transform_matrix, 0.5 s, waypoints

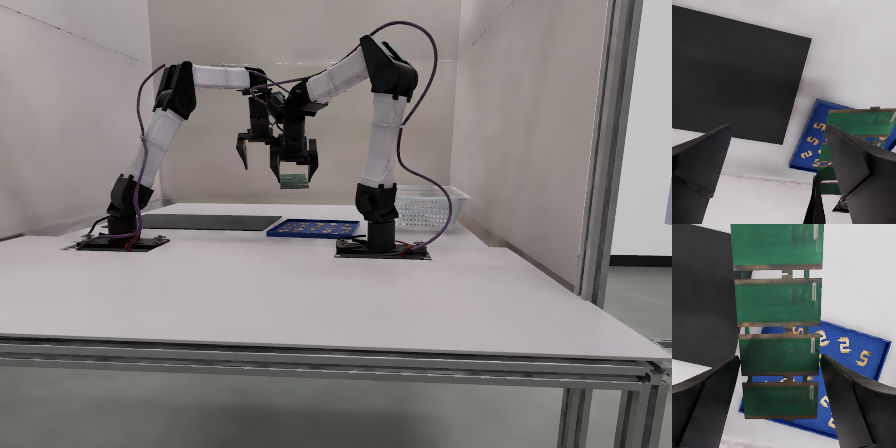R 256 -60 148, 71 15 -69, 21 -98 0, 79. L 355 58 181, 36 5 -93, 20 -98 2, 95. Camera -890 -273 226, 98 8 -18, 8 -100 0
right matrix: 0.673 0.208 0.710 0.256 0.147 -0.978 0.148 -0.060 0.725 0.005 -0.689 0.148; gripper: 0.079
left matrix: 0.910 0.203 0.362 0.355 0.198 -0.979 0.052 0.058 0.365 0.024 -0.931 0.181; gripper: 0.095

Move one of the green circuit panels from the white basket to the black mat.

right matrix: 0.637 0.190 0.748 0.255 0.159 -0.981 0.113 0.000 0.755 0.047 -0.654 0.136; gripper: 0.073
left matrix: 0.910 0.203 0.363 0.355 0.198 -0.979 0.050 0.058 0.365 0.027 -0.931 0.181
